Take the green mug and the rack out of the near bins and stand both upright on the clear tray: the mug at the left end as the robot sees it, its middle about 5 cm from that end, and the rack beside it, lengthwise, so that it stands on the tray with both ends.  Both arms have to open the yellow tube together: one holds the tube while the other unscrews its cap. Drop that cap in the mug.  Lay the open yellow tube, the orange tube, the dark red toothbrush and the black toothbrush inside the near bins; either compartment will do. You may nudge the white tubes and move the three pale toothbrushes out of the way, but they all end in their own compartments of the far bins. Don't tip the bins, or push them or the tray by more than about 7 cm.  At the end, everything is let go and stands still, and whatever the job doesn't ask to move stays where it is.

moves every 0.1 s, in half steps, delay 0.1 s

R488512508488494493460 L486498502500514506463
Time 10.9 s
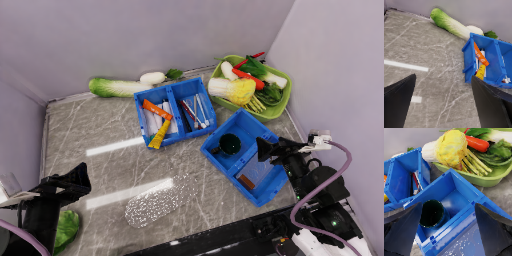C566 R564633302486515598596526510086 L419617273475520595590470530087

R477524515477490486460 L473494506502528514463
R467532523467486481460 L463492509504540520474
R463522524466484479484 L476486516506554525500
R458514521469480480489 L493478519508566527500
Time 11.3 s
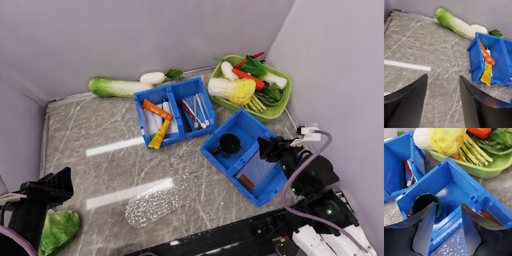C566 R562640304485531594597521508039 L411619272478522595592473527050

R457512517469478480500 L499470519511572530500
R459514517468478478500 L499454517516572533500
R459514517468478478500 L495442516519572536500
R469506509479482486500 L506444513519556530500
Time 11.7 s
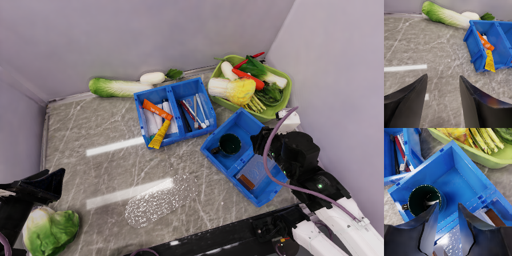C566 R556646309482554583598512513033 L405621275504522597598479500050

R473506506479484486500 L505452509517552528500
R474504504481486487500 L506460505516548524500
R472500511481486487500 L497462505513544523500
R477496507489488491500 L499474502510532518500
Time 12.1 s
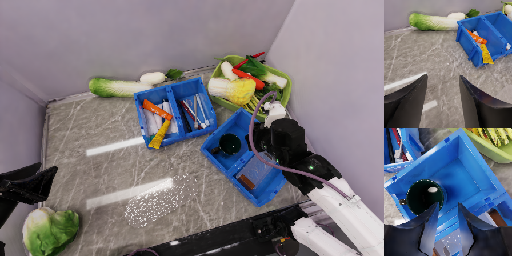C566 R553650311482565574598508518033 L402617276522518596597490480050

R482496503491488492500 L506480500507530515500
R484492501492490494500 L508480498506528513500
R479490506492488494500 L500478500505526511500
R478492509489488493500 L498484499505526509500
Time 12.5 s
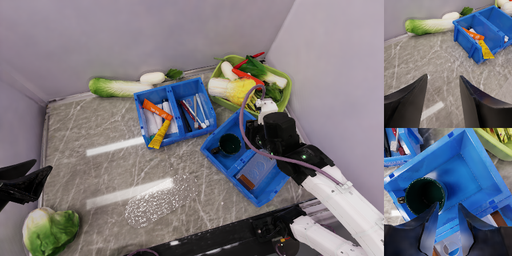C566 R552652311483570569598505519033 L402616277530518594595495470050

R479496506489488493500 L499486498505526509500
R481494506491490492500 L503486497504524507500
R484490501496492495500 L507486496504518505500
R487484500499492498500 L513488494503514503500
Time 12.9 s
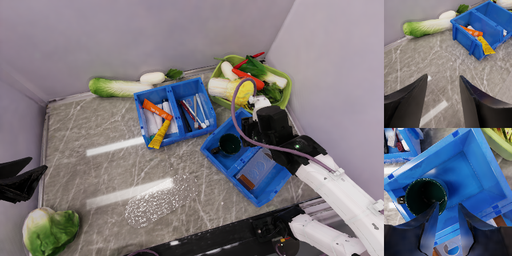C566 R550654312483575564598503522033 L399616278537519591593499462050

R489482499502494499500 L513488494504510501500
R490480503504494501500 L511486495504508501500
R490478503504496501500 L510484497504508499500
R490478503504496501500 L508484498504506499500
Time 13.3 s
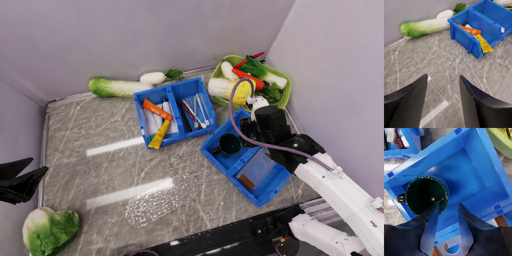C566 R550655312483576562597503523033 L400616277540519590591500460050

R490480503504496501500 L504488499
R494488502
R498496499
hold
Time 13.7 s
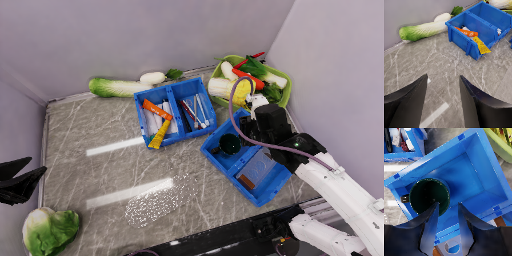C566 R549652312482575563597502525033 L401614277542517589590500457050

hold
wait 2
R499512504504490501500
R497526509510482499500
R493540512515474500500
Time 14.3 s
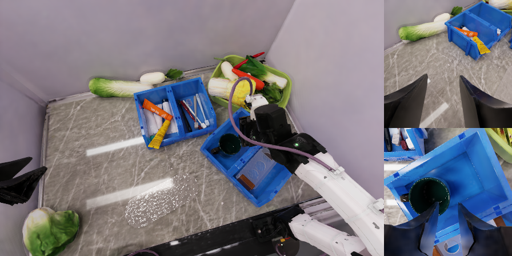C566 R548653312480575563596502528033 L401614277542517589590500457050

R493552512516470499500
R493554519510478499500
R495548525506486500500
R495540526502494499500
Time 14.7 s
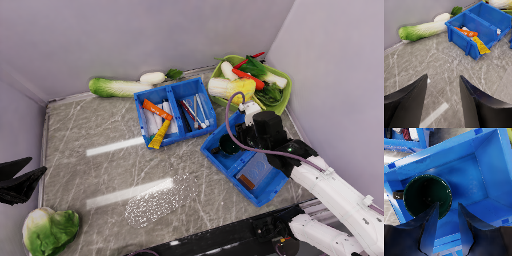C566 R547660312474574562592499540033 L401614277542517589590500457050

R500548521498498499500
R506552513493502498500
R507548510493502498500
R509540508496504499500
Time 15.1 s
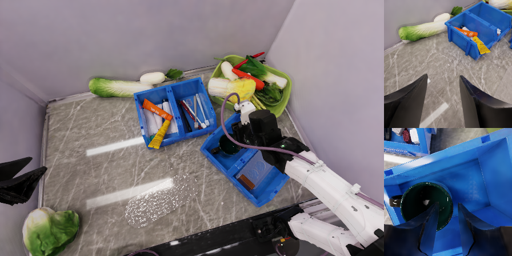C566 R545664315472574561591499542033 L401614277542517589590500457050

R510538505496504499500
R510536505496504499500
R510540505495504497500
R512538505495504497500
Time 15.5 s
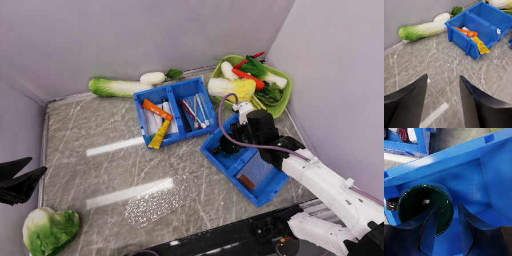C566 R545667315473576560591499542033 L401614277542517589590500457050

R511536503495504497500
R511532503
R513530502
R513528502
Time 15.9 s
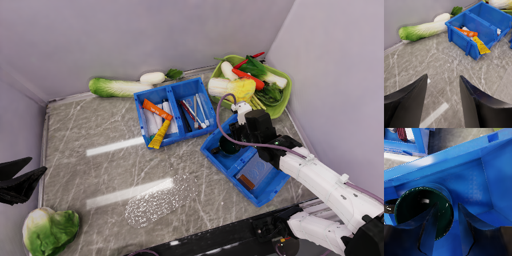C566 R544668316473576559591499542033 L401614277542517589590500457050

R513526500
R513526500
R513526500
R515526500
R512522498
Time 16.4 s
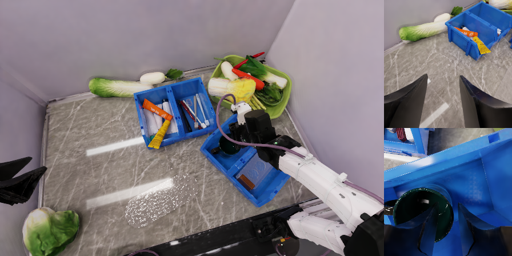C566 R545670316473576559591499542033 L401614277542517589590501457050

R509512502
R503502503
hold
hold
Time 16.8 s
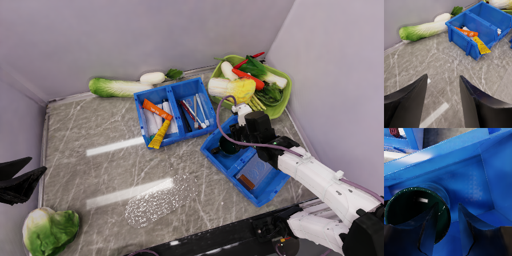C566 R546672316474577559591499541033 L401614277542517589590500457050

hold
hold
hold
R501502498498500501467
R501500498498500501467
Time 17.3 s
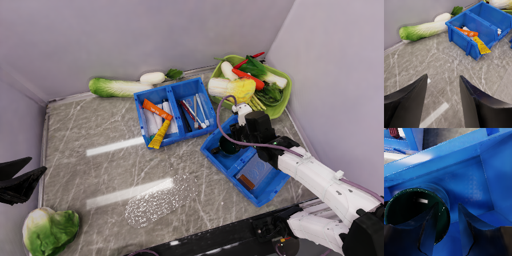C566 R546672316474577559591499541027 L401614277542517589590500457050

R501500498498500501480
R504500499498500499493
R502500499499500498493
R502500499499500498493
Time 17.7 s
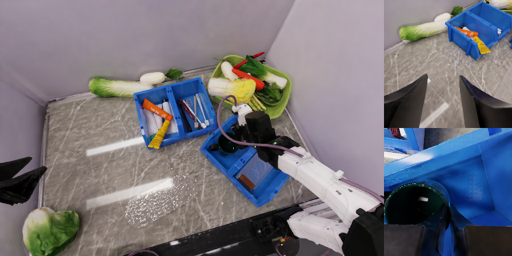C566 R546672316473577558591500542008 L401614277542517589590500457050

R501490498
R501482498
R501456498
R501430498
R500404500
R494378508507500504493
R487346512513500509493
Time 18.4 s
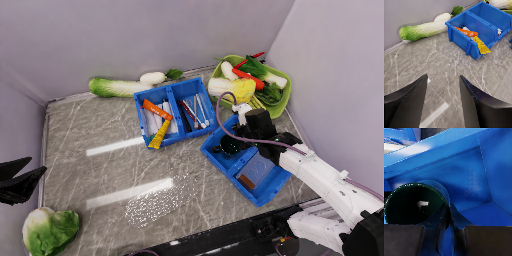C566 R547669314478582553591498541008 L401614277542517589590500457050

R485326511516498510493
R487360506513498509493
R469388487511490507493
R450416465506484506493
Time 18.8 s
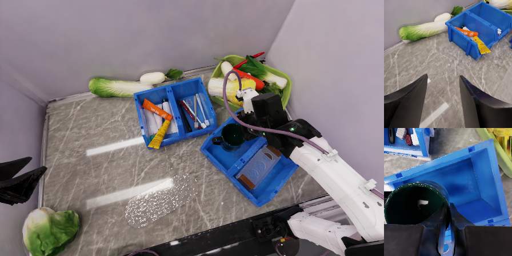C566 R546651316476579556591498541008 L401614277542517589590500457050

R427440451504476505493
R405446449509470508493
R398454454512468511493
R424458471512478513493
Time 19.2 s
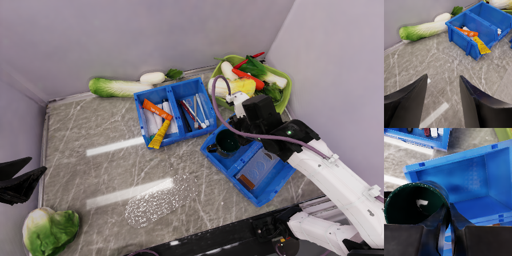C566 R536649308471582549584498554008 L401614277542517589590500457050

R425460473512480513493
R420464472512480513493
R403468463513474515493
R412468470511478515493
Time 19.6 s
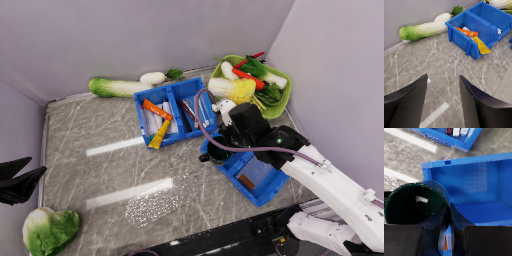C566 R529649303467582546578497562008 L401614277542517589590500457050

R411472475509480516493
R409478475509480516493
R394478467509476516493
R405470475510480520493
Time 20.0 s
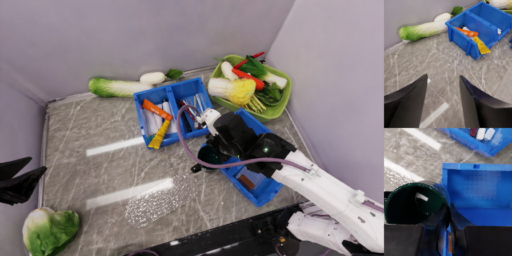C566 R518651295461583540568496573008 L401614277542517589590500457050

R405466477508480520493
R401462478509480522493
R386462468509476522493
R395458471509478522493
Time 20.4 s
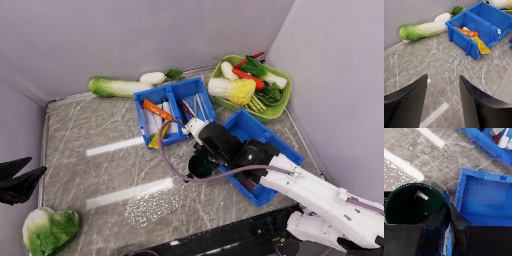C566 R509654290458583535560496580008 L401614277542517589590500457050

R393454470509478524493
R393454472508476525493
R380454463508472525493
R394456467508476525493
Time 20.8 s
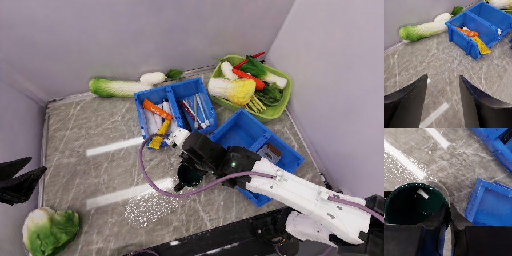C566 R501655285454583531552497585008 L401614277542517589590500457050

R393456464507474523493
R394456461505472524493
R380454457505468524493
R396454461505472524493
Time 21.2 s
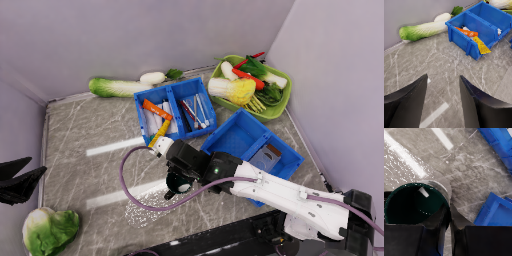C566 R489657280450583525541497591008 L401614277542517589590500457050

R394456455503472524493
R394456453503470524493
R382456448503468524493
R396454452503472524493
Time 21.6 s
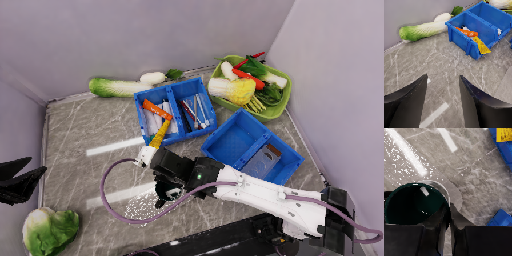C566 R478659274447583519530497595008 L401614277542517589590500457050

R397456450503470522493
R396454448501470523493
R384452443501466523493
R404456446500470521493
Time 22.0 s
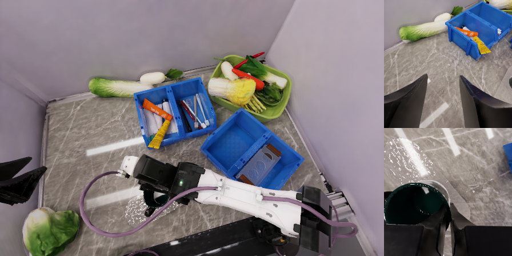C566 R468660270444582514521497598008 L401614277542517589590500457050

R408460438499468519493
R412460437499468517493
R404458439499468517493
R409458440497470518493
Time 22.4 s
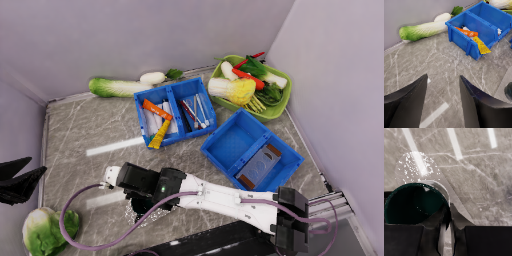C566 R456661264442581506507497600008 L401614277542517589590500457050

R431470446496476516493
R451478454496480514493
R461482462496484514493
R460478466496486516493
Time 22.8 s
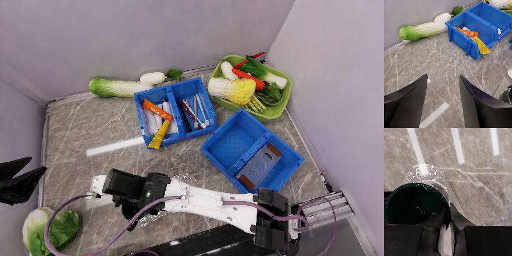C566 R450665260442582501499498600008 L401614277542517589591500457050

R459474467497488518493
R457468467498488520493
R454468466498488521493
R454470466498488521493
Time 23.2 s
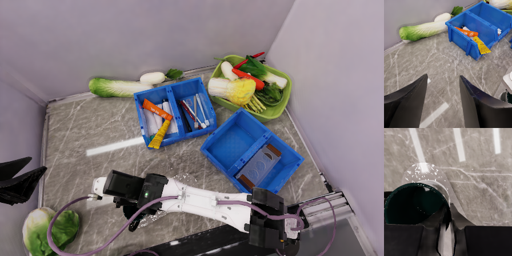C566 R450667260443582500498498600008 L401614277542517589591500457050

R454472466496488520493
R459472467496490520493
R463468469495490518493
R466462471497490518493
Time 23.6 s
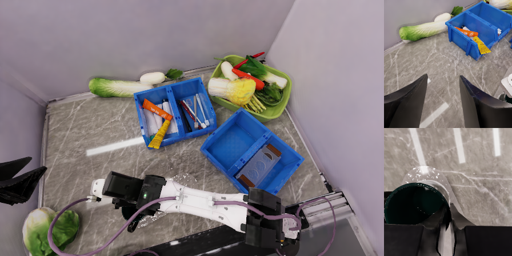C566 R448669259442582500497498600008 L401614277542517589591500457050

R466460471497490518493
R468462470497492518493
R468460470497492518493
R468462472497492518493
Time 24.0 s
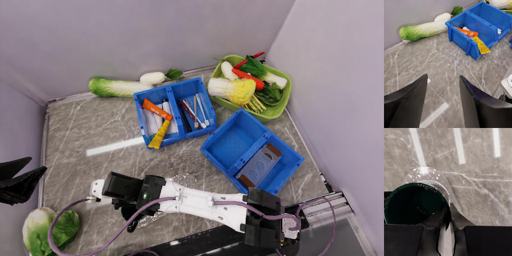C566 R447668258441581499495498600008 L401614277542517589591500457050

R475466480498494513493
R483470493499498511493
R489474503500500508493
R494480508500502506493
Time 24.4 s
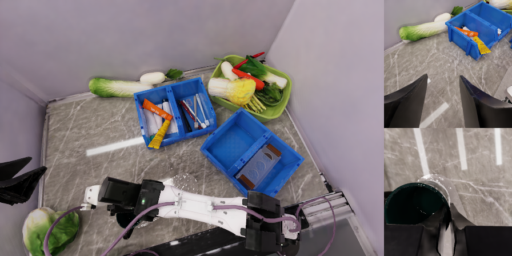C566 R445667254438578495492499600008 L401614277542517589591500457050

R498484507
R500486508
R502488506
R501488504
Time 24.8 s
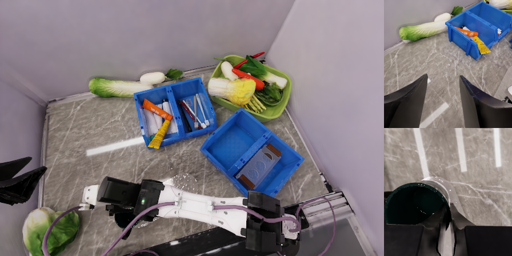C566 R444666254437577495491499600008 L401614277542517589591500457050

R503492503
R503492503
R502492501
R502492501
R502492501
R502492501
R502494501
R502496501
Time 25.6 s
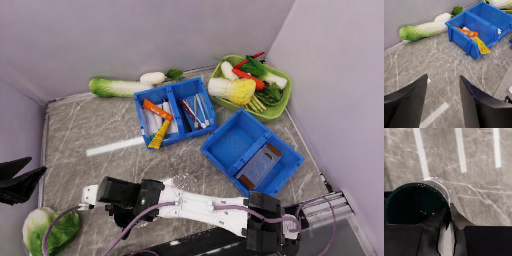C566 R444665254436577495492499600008 L401614277542517589591500457050

hold
R502504501
R503506503
R502506501
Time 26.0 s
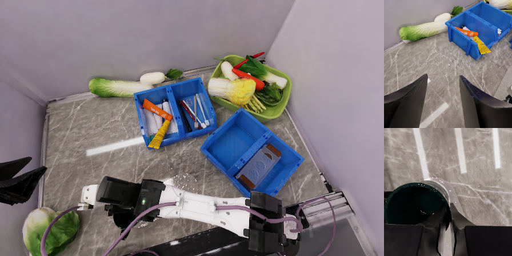C566 R444664255435576496492499600008 L401614277542517589591500457050

R504516499
R503524497
R503526497
R503534497
R503534497
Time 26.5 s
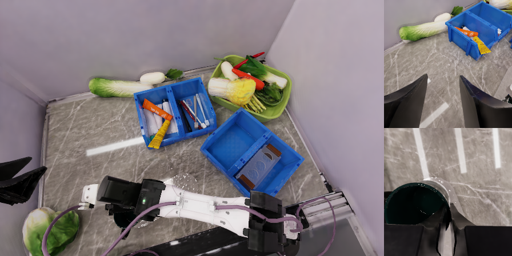C566 R444665255436576496492499600008 L401614277542517589591500457050

R501534498
R499532498
R499532498
R499532498
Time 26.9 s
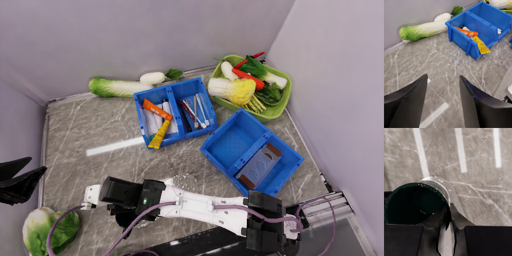C566 R444667255436577496492499600008 L401614277542517589591500457050

R501534498
R501530498
R501528498
R501526496
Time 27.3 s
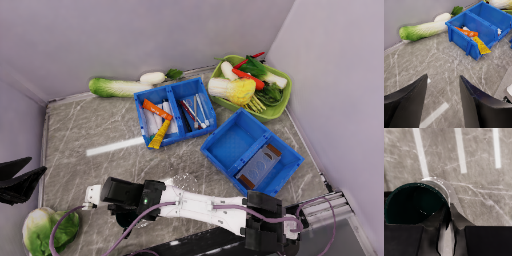C566 R444668255435576496492499600008 L401614277542517589591500457050

R501526498
R503526497
R503526497
R503526497
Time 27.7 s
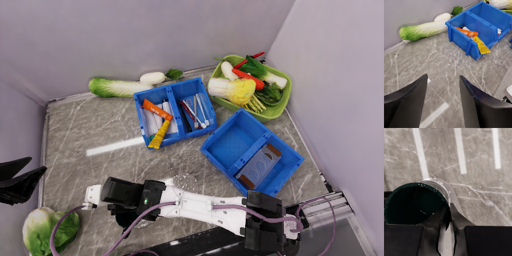C566 R444668255435576496492499600008 L401614277542517589591500457050

R501518498
R499512498
R498510499
R499510498
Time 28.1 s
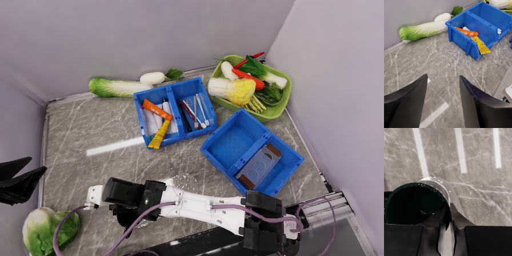C566 R444670255435576496492499600008 L401614277542517589591500457050

R501512498
R501512498
R502512499
R502510499
R502510499
R502510499
R502510501
R502510501
R502508499
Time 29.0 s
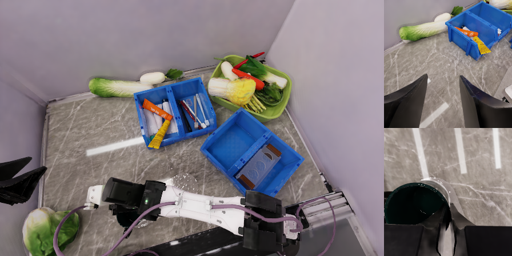C566 R444670255435576496492499600008 L401614277542517589591500457050

R502504499
hold
hold
hold
R500500500500500500525
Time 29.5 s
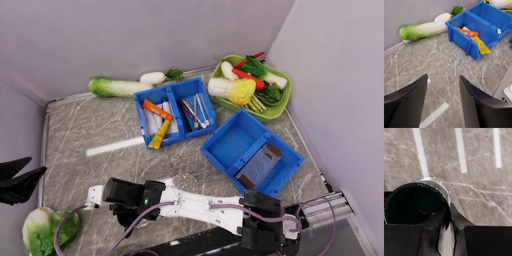C566 R444671255436576496492499600008 L401614277542517589591500457050

R500500500500500500525
R502500499502500499522
R504502501
R506504500
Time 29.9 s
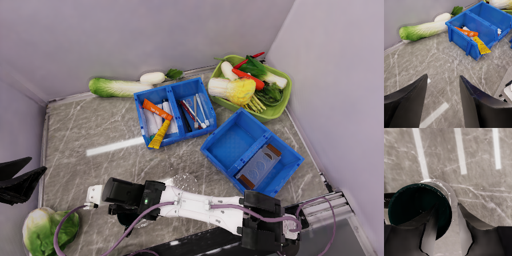C566 R443670255435576496492499600031 L401614277542517589591500457050

R507504502
R507504502
R509490502
R509476502
R516450505501504496506
R518422511500506500506
R541416517499522502500
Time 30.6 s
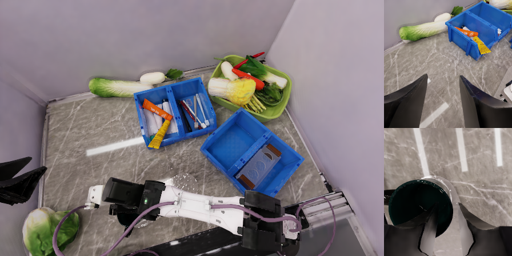C566 R445669254437578495493500600037 L401614277542517589591500457050

R567422520497534505500
R589434525497548505500
R597448531495556506500
R562464531498546507500
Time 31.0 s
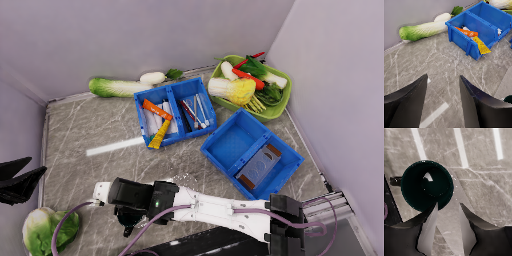C566 R455661255437578502505501600037 L401614277542517589591500457050

R559474534498548507500
R561476536498550509500
R555484529498542507500
R562470531498546509500
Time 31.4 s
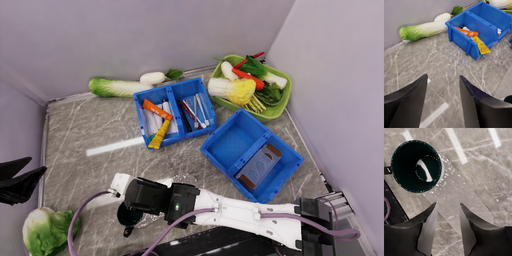C566 R465659257439578513525503597037 L401614277542517589591500457050

R563462535499552511500
R555474531498544509500
R566476532498548507500
R573478534497550505500
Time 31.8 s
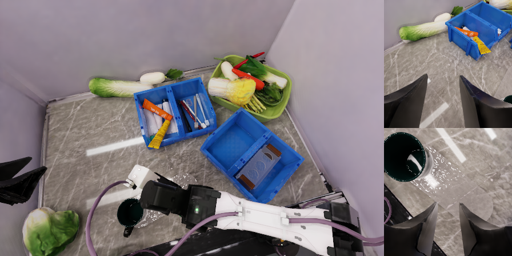C566 R474655259440576524542506590037 L401614277542517589591500457050

R565490528499542502500
R576488531498546501500
R583488531498552501500
R573496528498544499500
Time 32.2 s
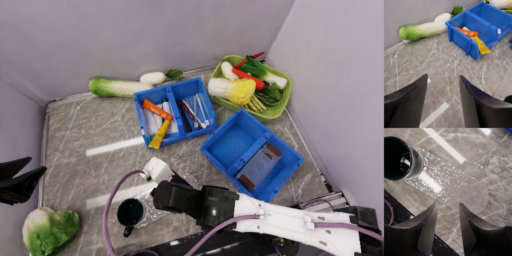C566 R483652262443575534560509579037 L401614277542517589591500457050

R584496529498548499500
R589496531498552499500
R577502527499542496500
R586500528499548496500
